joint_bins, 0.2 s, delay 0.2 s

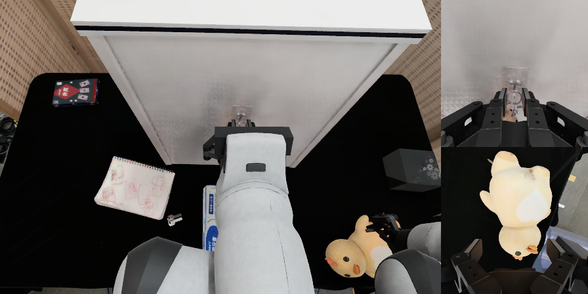R joints -10 -13 -9 -154 -3 141 6, 381 -381 160, 1 0 -100, -92 -38 -1, 85. L joints 50 -46 -80 -135 -35 169 -63, 555 -33 379, 82 6 -57, 8 -100 0, 20. Camera 351 -9 800, 37 2 -93, 8 -100 1

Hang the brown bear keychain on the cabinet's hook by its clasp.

128 128 128 128 128 128 128 254 132 129 123 128 127 132 128 0
